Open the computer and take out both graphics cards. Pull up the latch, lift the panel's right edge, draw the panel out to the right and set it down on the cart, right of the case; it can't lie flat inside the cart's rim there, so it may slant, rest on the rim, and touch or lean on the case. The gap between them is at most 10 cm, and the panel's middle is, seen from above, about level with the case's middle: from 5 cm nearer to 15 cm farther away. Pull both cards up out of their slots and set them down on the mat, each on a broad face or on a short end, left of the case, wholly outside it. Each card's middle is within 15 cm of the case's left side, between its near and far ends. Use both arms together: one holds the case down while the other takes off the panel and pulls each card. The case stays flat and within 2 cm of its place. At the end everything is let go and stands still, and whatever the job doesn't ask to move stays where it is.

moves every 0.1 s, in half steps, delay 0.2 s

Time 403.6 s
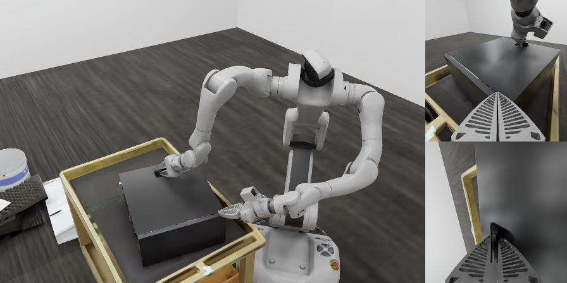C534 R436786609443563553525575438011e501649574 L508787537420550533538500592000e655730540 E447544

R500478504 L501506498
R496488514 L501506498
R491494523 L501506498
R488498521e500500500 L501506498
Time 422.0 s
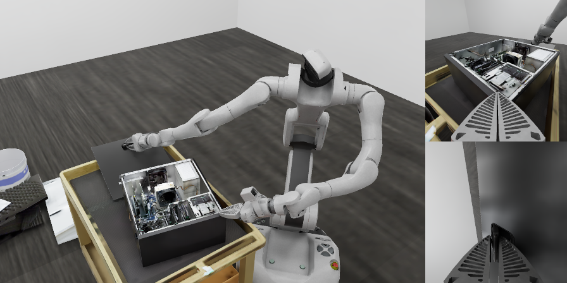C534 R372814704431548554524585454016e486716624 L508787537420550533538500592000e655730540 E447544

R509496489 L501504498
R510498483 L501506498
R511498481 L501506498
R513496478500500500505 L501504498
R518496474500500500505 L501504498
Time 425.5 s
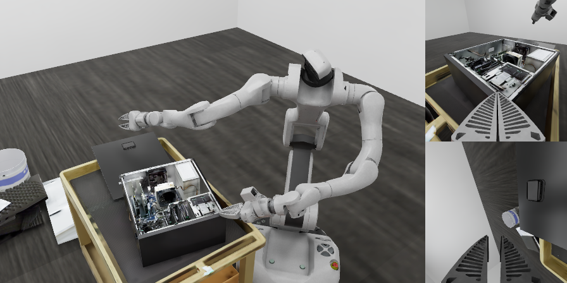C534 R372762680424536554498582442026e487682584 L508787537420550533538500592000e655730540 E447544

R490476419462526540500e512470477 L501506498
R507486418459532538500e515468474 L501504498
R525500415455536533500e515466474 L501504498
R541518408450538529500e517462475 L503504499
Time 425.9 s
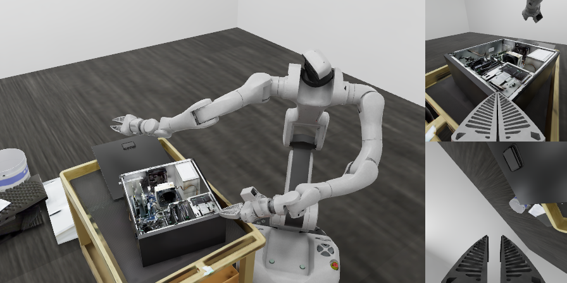C534 R369757666424528559468563429026e489677580 L508787537420550533538500592000e655730540 E447544

R555536400447542522500e518460478 L501504498
R566550388447542515500e518460481 L501504498
R575562370444540508500e518460481 L501504498
R583566356443538501500e519458483 L501504498
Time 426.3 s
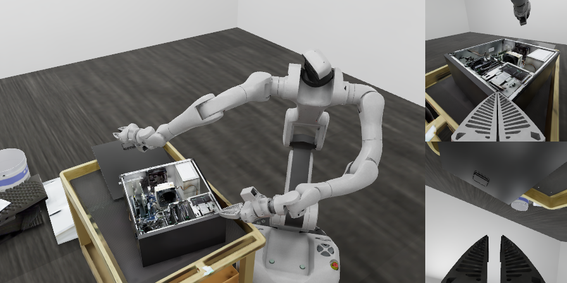C534 R381763646440540569433523429026e493669575 L508787537420550533538500592000e655730540 E447544

R587566342446534496500e518460485 L501504498
R589560334450530491500e519464488 L501504498
R586548335452526488500e518464490 L501504498
R582538339455520485500e517468491 L501504498
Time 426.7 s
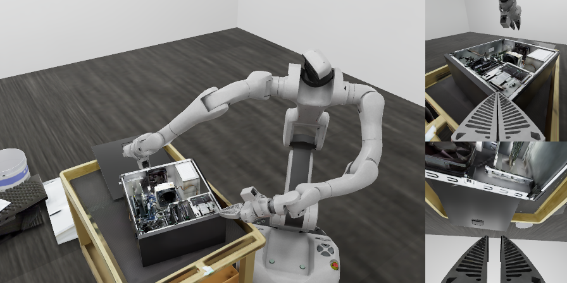C534 R400776616459566563416500445026e497662573 L508787537420550533538500592000e655730540 E447544

R573526353462516486500e514472492 L501504498
R561516373469512489500e512478495 L501504498
R547508405478508489500e509484496 L501504498
R528504445485504494500e505490499 L501504498
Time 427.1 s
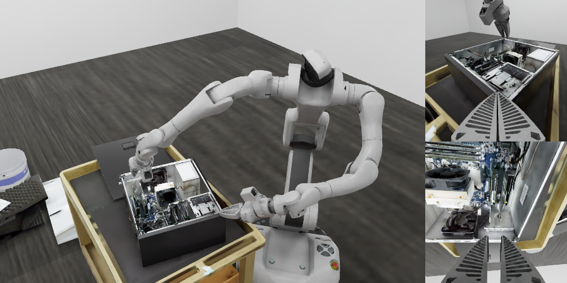C534 R414782590472583548410495456026e500657571 L508787537420550533538500592000e655730540 E447544

R513504475493500496500e503494499 L501504498
R505502491 L501504498
R503502495 L501504498
R503504499 L501504498
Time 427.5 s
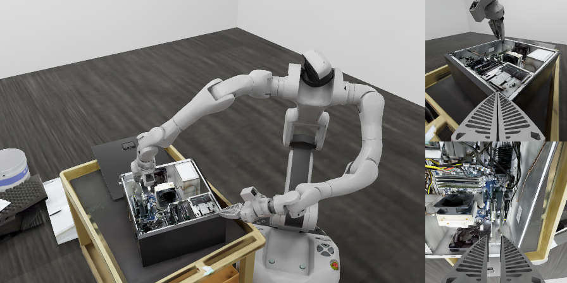C534 R419782580476588542409495459026e501655571 L508787537420550533538500592000e655730540 E447544

R503504499 L501504498
R503504499 L501504498
L501504498
L501504498
L501504498
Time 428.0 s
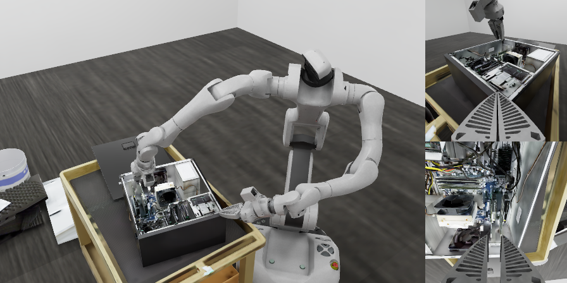C534 R419782579477588542409495459026e500655571 L508787537420550533538500592000e655730540 E447544

L501504498
R500514500 L501504498
R500524500 L501504498
R503532499 L501504498
R502532501 L501504498
R501532503 L501504498
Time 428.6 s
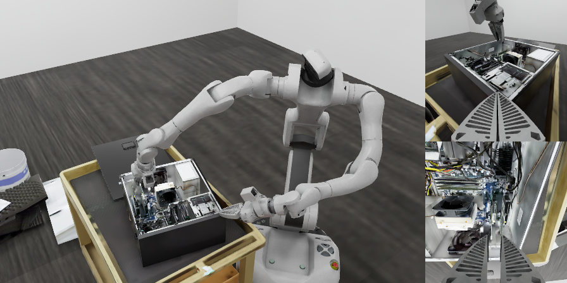C534 R420786580477588541409496459026e500657571 L508787537420550533538500592000e655730540 E447544

R499532502 L501504498
R500532500 L501504498
R501524503 L501506498
R501522503 L501504498
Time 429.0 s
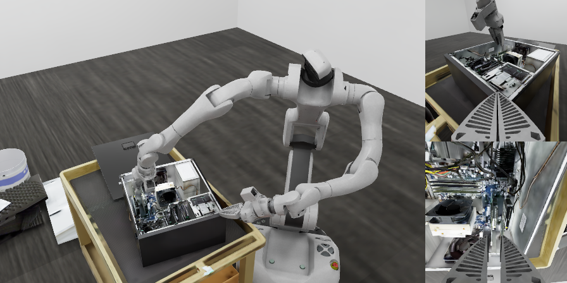C534 R420791579477588541409496459026e499661570 L508787537420550533538500592000e655730540 E447544

R499528502 L501504498
R501532503 L501504498
R500532504 L501504498
R501530503 L501504498
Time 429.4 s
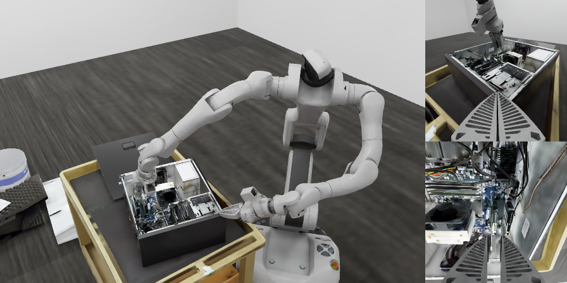C534 R420797580477588541409496459026e498666570 L508787537420550533538500592000e655730540 E447544

R500528504 L501504498
R500524504 L501504498
R499520506 L501506498
R497520505 L501504498
